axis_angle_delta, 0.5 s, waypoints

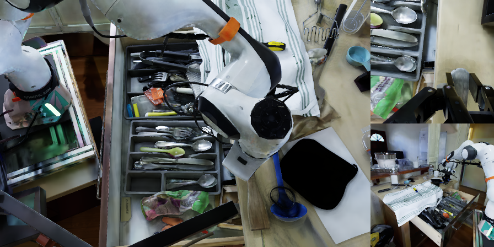R 479 -475 34, 15 15 -98, 95 -29 10, 27. Camera 208 -688 808, 18 42 -89, 92 -39 0

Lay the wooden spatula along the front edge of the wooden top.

position: 0.7 -1.0 -1.7; rotation: -0.22 0.21 -0.95 2.0; gripper: 0.0
